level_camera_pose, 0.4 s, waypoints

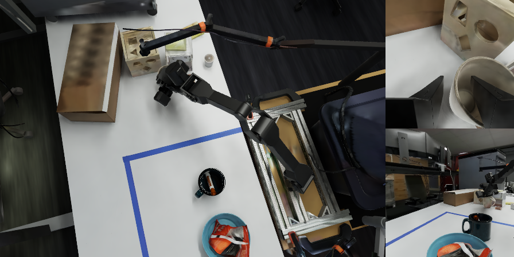R -125 976 474, -61 63 48, 51 -15 85, 32. Camera 1078, 0 96 26, 100 0 0
R469744368439563548551485585032

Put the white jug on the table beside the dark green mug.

R468745369439563548551485585000
